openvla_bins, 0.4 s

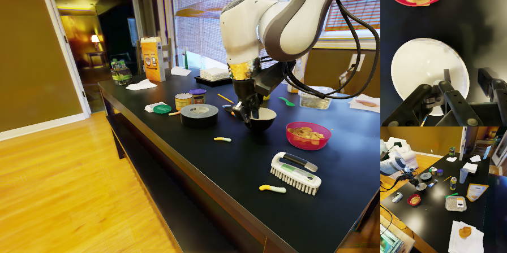R 207 -23 614, 31 75 58, -69 60 -40, 42. Camera 327, -6 -89 -45

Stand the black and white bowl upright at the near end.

128 128 128 129 128 129 4
